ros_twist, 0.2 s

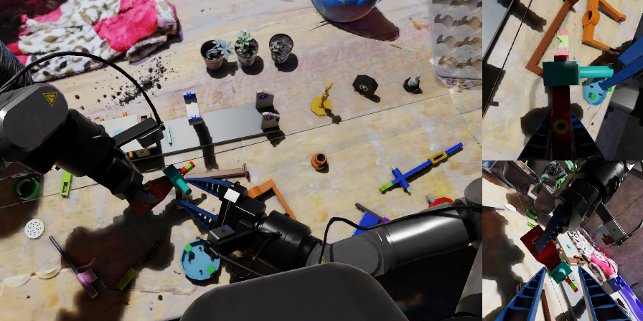R 332 50 120, 63 76 -17, 63 -38 67, 45. L 351 128 87, -31 -43 -85, -76 -42 50, 20. Camera 144 -7 841, 30 -6 -95, -21 -98 0

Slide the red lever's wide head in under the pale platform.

right_twist: {linear: {x: -0.014, y: -0.016, z: 0.000}, angular: {x: 0.46, y: 0.19, z: -0.04}}
right_gripper: {position: 0.046}
left_twist: {linear: {x: -0.006, y: -0.001, z: -0.005}, angular: {x: -0.03, y: 0.02, z: 0.07}}
left_gripper: {position: 0.000}
